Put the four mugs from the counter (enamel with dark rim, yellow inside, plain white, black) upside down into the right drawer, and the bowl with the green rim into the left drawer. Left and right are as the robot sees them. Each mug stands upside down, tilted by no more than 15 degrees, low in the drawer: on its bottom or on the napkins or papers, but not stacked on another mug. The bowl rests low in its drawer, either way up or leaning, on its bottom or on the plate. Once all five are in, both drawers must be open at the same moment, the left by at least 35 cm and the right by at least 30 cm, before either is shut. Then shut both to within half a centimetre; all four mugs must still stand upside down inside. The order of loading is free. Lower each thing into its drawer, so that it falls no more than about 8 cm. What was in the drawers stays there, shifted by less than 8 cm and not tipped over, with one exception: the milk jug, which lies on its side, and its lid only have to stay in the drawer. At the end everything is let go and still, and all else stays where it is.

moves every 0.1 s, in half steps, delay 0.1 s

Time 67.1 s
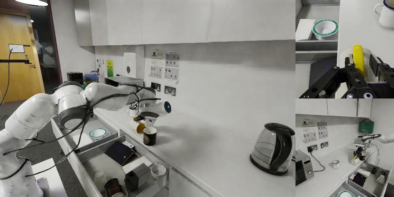C518 R479620501444555562574501567033e421550393

R498496488448500453500
R498502484446502450500
R495506481446502450500
R496508476446502450500
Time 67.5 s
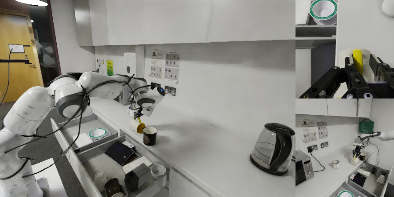C518 R479618503456576547574501567033e415543400

R496510474448502449500
R500510472448500449500
R500510472450500451500
R502508473450500451500
